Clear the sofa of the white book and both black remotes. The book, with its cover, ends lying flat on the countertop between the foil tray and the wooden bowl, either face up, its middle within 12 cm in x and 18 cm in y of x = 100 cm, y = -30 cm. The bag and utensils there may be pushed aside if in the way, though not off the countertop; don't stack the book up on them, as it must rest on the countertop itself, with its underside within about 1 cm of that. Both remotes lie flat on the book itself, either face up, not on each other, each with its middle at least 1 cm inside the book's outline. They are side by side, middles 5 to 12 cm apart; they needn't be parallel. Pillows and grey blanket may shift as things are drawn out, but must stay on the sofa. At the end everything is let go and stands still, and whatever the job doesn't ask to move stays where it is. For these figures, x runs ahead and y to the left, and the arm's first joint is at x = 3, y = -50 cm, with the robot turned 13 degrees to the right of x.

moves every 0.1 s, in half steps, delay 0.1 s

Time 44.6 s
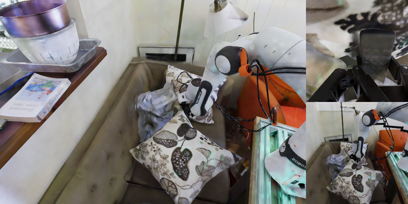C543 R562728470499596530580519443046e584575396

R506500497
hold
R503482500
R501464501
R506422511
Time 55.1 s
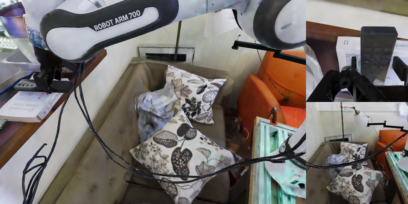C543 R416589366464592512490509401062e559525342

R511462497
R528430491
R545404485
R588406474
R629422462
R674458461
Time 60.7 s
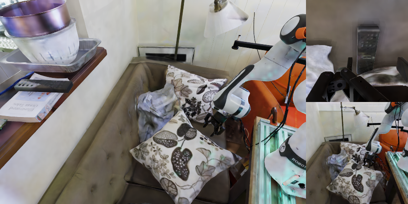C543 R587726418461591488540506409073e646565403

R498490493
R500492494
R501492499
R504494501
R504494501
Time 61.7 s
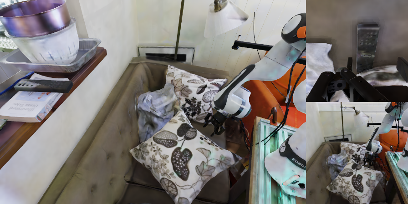C543 R587724417460591489540506409073e646565402

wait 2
R494520497
R487538496
R473576494
R460614493501502501500
R456634494
R456644497
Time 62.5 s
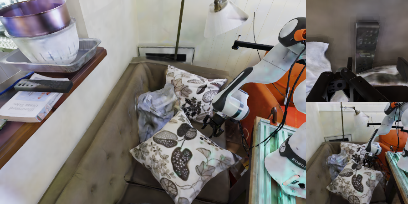C543 R583731415459590487541506409073e645571403

R465630500
R470612505503504497500
R478592509504504496500
R482578510504504496500
R490560510504504496500
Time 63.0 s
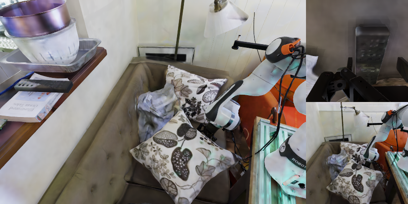C543 R577746413458590487541506409073e640586403

R496548510504502496500
R500538508504502496500
R504532507
R504528504
R503528503
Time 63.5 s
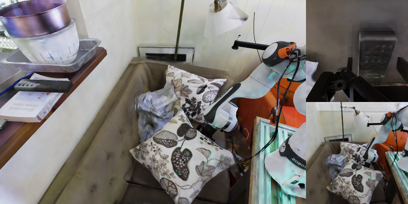C543 R576749414458590488541507409073e639590403

R501526501
R500520500
R499512501
hold
R502496504
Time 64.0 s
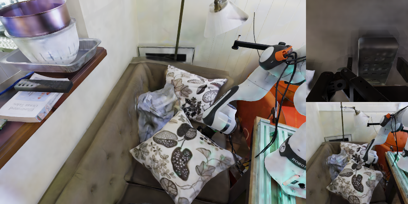C543 R576753414460591489540507409073e637593402

R503494503
R503494500
R501494499
R503494497
R503494497
R503494497
R501494499
R500494497
R500494497499500501460
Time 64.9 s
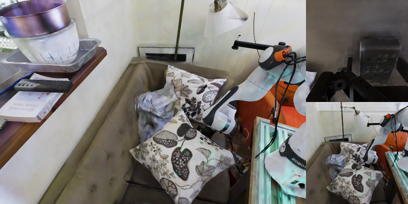C543 R576753415460591490540507409073e637593402

R501494496499500501460
R501494496499500501460
R500494494499500501460
R500498494497500500460
R498498496497500500460
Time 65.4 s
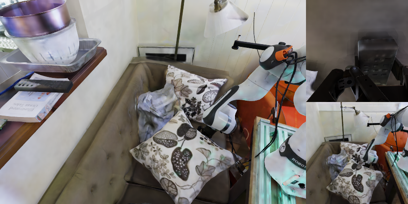C543 R576752415460591490540507408052e638592402

R499498499499500501460
hold
hold
hold
hold
R512492511
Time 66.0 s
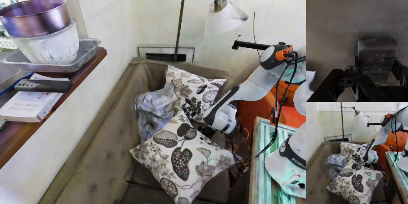C543 R577752414460591489539507408052e639592402

R525484518
R556466539
R585450556
R599412561
R602380558
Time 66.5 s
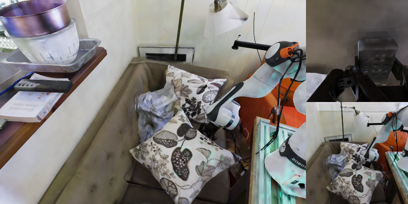C543 R586747422459591490538507408052e644584402

R575346538
R549322518
R514306505
R496300499500496497490
R469304501498500493490
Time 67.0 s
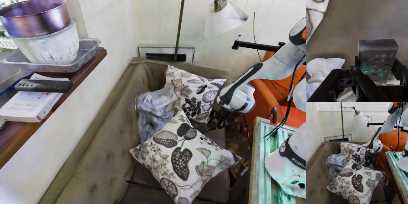C543 R596719430458590490539508408052e652560399

R451310503498502490490
R417328507500504489490
R393346511500506486490
R370366515501508484490
R355380522501510484490
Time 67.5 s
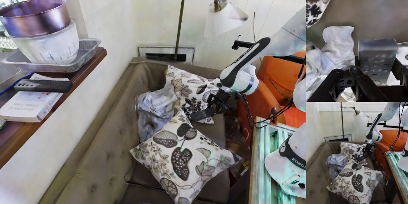C543 R582689431463592489537505407052e642533392

R348386527501510484490
R345388530501510484490
R347386531502512486490
R348384535504512487490
R348382530505514489490
